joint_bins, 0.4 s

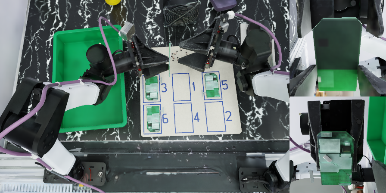R joints 17 108 45 61 -55 90, 343 -32 189, 31 95 -1, -2 0 -100, 86. L joints -21 103 39 63 51 -90, 314 23 187, 32 -95 -2, 2 -1 100, 43. Camera 3 11 850, 29 9 -95, 4 -100 -8

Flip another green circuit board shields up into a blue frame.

128 127 128 126 128 126 250 127 128 128 128 127 127 85
